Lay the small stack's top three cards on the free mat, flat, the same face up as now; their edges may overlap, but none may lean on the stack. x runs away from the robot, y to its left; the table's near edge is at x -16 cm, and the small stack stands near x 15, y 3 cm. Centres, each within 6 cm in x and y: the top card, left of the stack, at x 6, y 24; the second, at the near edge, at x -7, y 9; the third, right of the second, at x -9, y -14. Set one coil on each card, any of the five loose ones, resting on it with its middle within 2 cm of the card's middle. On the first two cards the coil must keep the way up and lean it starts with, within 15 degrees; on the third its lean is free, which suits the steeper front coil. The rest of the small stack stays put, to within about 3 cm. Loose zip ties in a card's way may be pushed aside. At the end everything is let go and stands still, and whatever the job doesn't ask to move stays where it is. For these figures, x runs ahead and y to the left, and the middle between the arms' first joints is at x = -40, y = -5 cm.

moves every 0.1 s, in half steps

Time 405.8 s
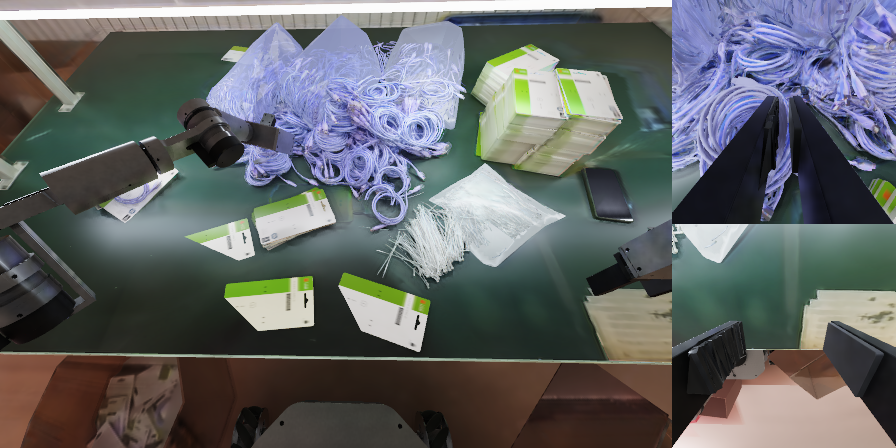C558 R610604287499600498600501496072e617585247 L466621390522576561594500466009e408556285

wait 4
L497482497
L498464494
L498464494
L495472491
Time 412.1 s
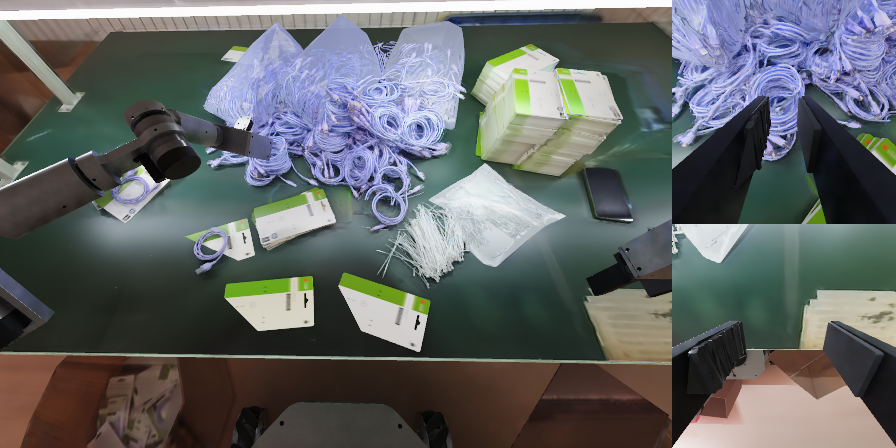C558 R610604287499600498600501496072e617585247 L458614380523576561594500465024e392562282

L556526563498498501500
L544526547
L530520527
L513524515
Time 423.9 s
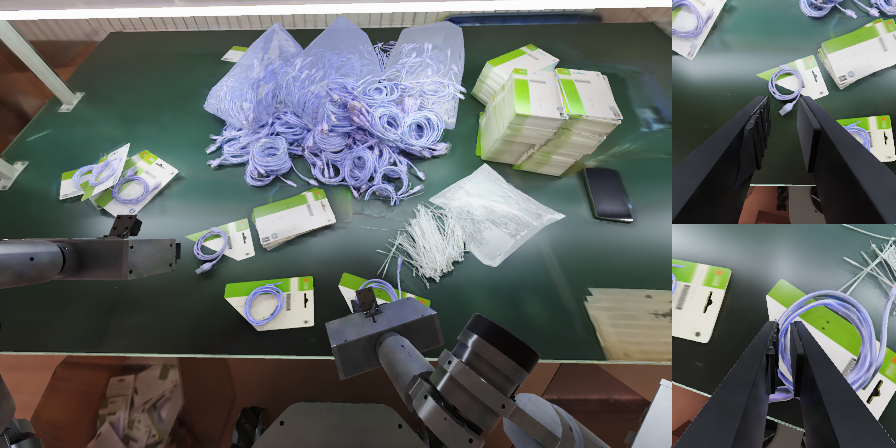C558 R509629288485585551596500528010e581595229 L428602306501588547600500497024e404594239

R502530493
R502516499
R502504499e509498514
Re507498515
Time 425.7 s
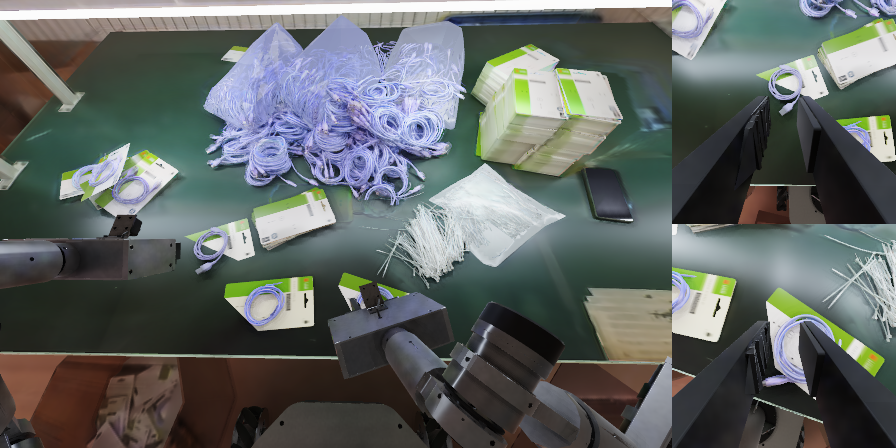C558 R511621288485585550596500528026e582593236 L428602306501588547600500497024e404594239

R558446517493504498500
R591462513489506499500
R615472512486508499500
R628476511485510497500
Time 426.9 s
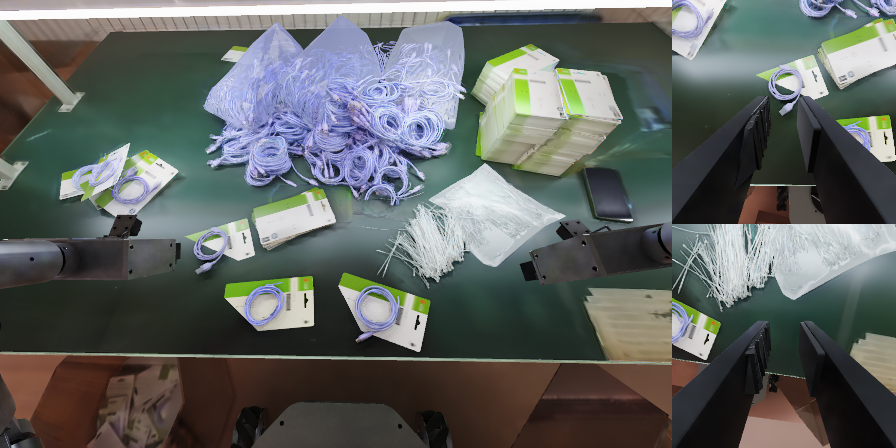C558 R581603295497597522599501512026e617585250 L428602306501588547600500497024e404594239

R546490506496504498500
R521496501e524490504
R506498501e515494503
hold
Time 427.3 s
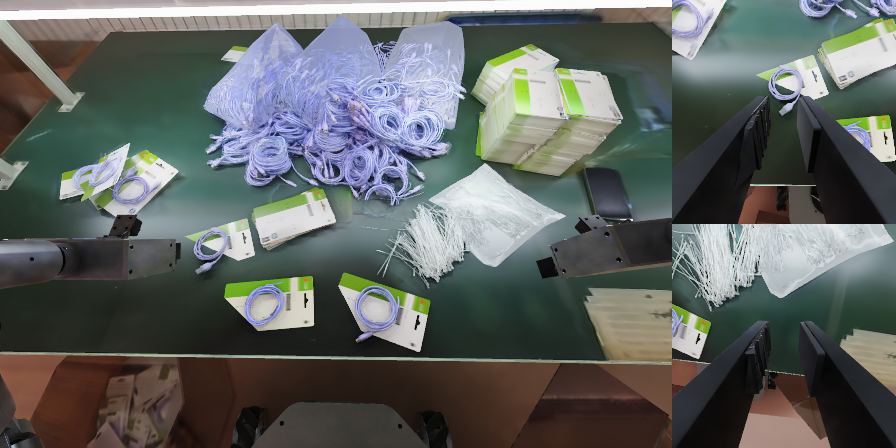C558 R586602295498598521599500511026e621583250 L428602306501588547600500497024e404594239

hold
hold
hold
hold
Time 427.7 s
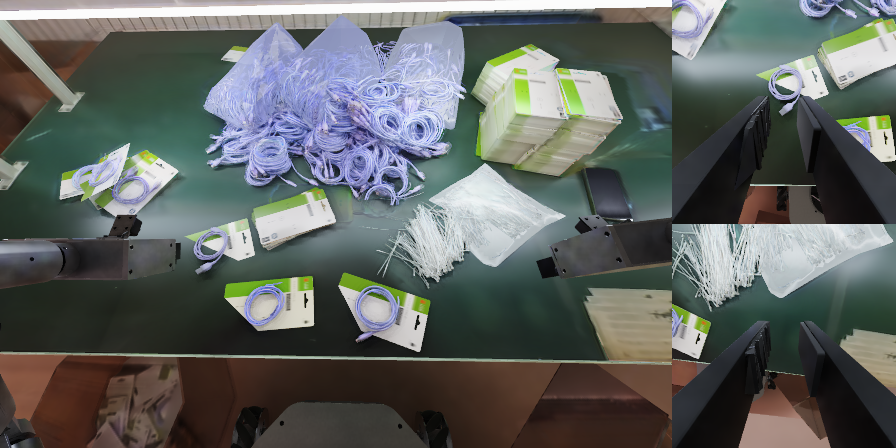C558 R586602295498598521599500511026e621583250 L428602306501588547600500497024e404594239

hold
hold
hold
hold
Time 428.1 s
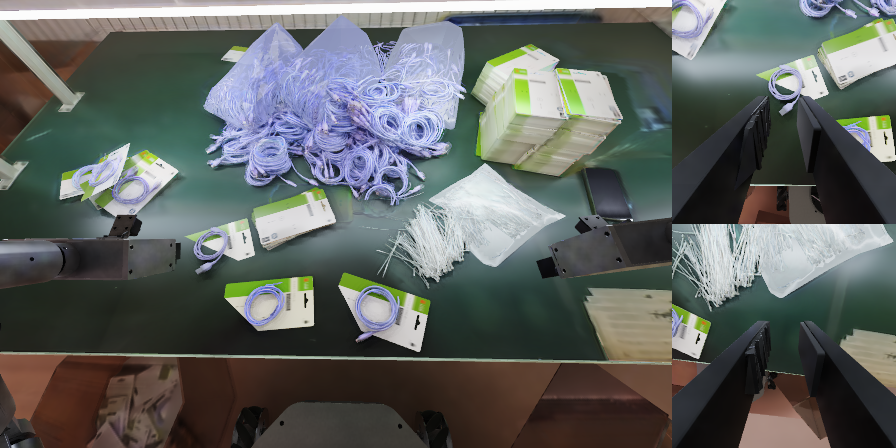C558 R586602295498598521599500511026e621583250 L428602306501588547600500497024e404594239

hold
hold
hold
hold
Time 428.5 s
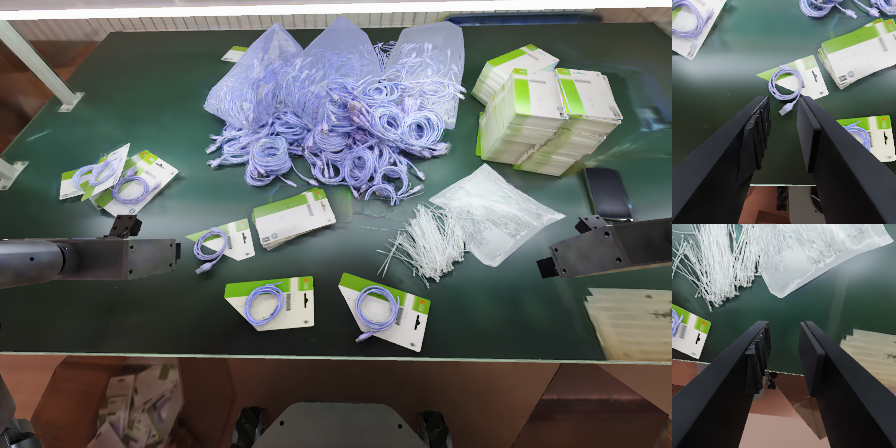C558 R586602295498598521599500511026e621583250 L428602306501588547600500497024e404594239

done
